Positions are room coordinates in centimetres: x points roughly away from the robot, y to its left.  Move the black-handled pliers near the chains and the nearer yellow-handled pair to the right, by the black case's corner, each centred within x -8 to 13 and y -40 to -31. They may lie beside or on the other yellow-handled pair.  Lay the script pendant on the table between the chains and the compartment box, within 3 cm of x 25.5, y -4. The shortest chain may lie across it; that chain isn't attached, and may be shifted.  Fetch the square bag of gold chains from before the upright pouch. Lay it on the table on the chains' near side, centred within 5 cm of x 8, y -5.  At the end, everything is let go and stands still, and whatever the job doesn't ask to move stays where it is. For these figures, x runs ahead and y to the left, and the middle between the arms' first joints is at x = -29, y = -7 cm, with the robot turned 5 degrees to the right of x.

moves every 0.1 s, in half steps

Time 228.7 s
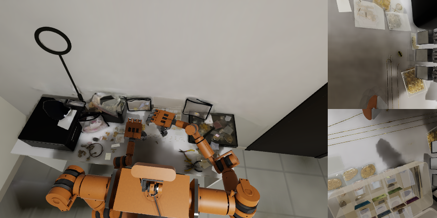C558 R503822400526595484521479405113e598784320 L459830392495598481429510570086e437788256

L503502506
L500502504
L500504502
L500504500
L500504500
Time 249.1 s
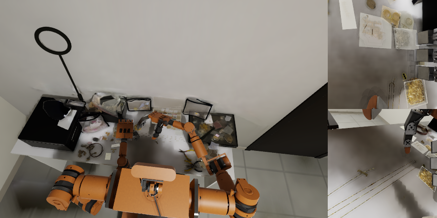C558 R485810385484564425529430434113e584785317 L445831392504598481424515564086e406801263

R497492494487502507500
R498496496492502505500 Le488502505
R502498502491502507500 Le488502505
R503498506485502510500
R503496508483502510500
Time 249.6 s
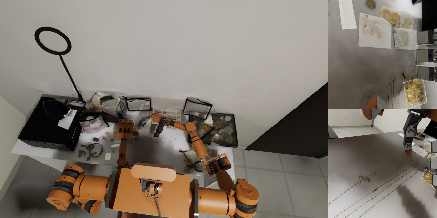C558 R486810385479553418532424443113e584784317 L445831393504598482425515564086e405801264

R503496508485502510500
R501498506491502507500
R500498504493502507500
R502500504492502505500
R502500504494500505500
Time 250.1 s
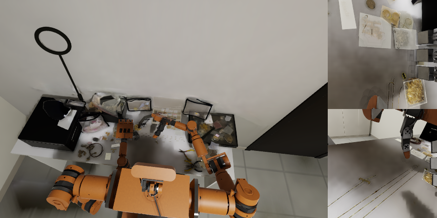C558 R486810387474544414536422449113e583783319 L445831393504598482425515564086e404801264

R501500506494500505500
R500496504494500505500
R500498504494500505500
R502500504494502505500
R502500504494502503500
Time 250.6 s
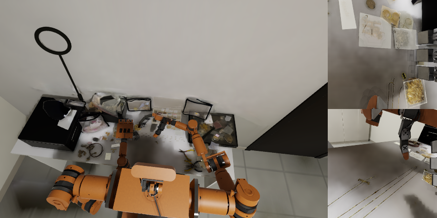C558 R486810388472539412539421453113e582781321 L445831393504598482425515564086e404801264

R500500504494500503500
R501500506494500505500
R501498506494500505500
R500498504494502505500
Le490502505
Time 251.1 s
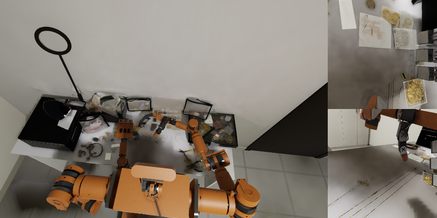C558 R487809389471534411541420456113e581779322 L445831393505598482425515564086e404801264

Le490502505
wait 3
R500502498
hold
R500504498
R500506496
R500504496
R500504498
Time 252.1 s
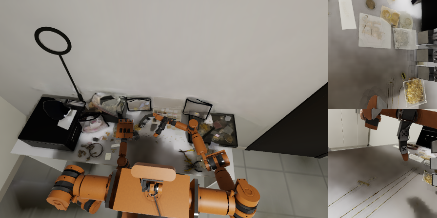C558 R487810389470534411541420456113e580779322 L445831393505598482425515564086e403801265

R500504498
R498502496
R498504498
R500506500
R500504500
